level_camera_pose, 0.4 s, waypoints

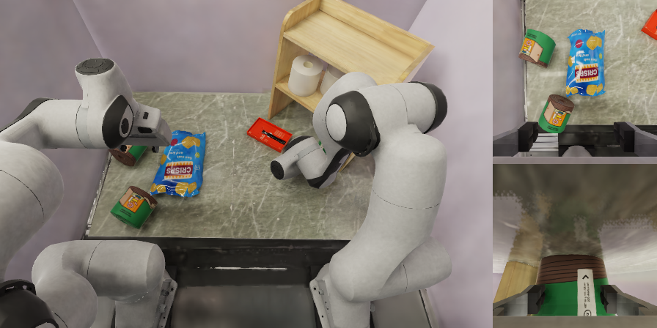R 329 906 593, 73 43 53, -58 -4 82, 58. L -288 636 426, -2 100 -1, 100 2 -2, 78. Camera 952, 2 86 51, 100 -3 0
R582726398573543553442496582058 L428659356498600499600502498078

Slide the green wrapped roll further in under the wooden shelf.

R590729404572546552442500581060
